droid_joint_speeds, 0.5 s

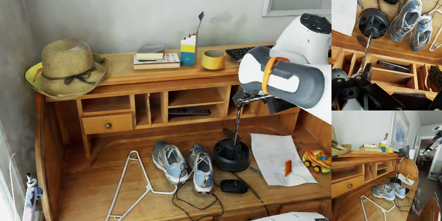R joints -1 -46 -24 -151 -6 137 -26, 412 -164 440, 51 2 -86, -11 99 -4, 89. Camera -271 269 908, 82 -20 -54, -24 -97 0

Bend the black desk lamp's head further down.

[0.05, 0.23, -0.14, 0.08, 0.03, 0.35, -0.13, 0.00]
